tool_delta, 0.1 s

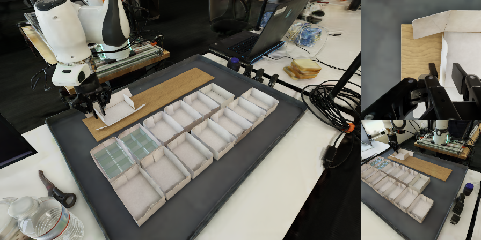R -291 439 457, -2 100 -1, 72 2 70, 26. Camera 469, 0 72 70, 100 -1 0

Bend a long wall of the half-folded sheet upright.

R499498486500500500501
